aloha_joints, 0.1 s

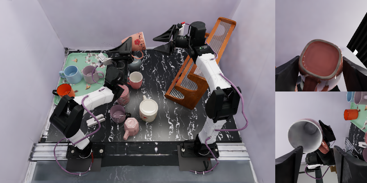R joints 9 104 99 -9 -58 78, 432 -71 368, 37 92 -15, -3 -14 -99, 58. L joints -38 93 59 61 -33 -79, 417 61 383, 93 -1 37, -36 9 93, 73. Camera -179 20 953, 50 1 -86, 0 -100 -1
[-0.658, 1.632, 1.021, 1.066, -0.581, -1.371, 0.82, 0.166, 1.816, 1.724, -0.150, -1.020, 1.366, 0.65]

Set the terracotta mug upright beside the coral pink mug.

[-0.657, 1.634, 1.022, 1.050, -0.579, -1.372, 0.35, 0.194, 1.831, 1.747, -0.163, -1.002, 1.359, 0.65]
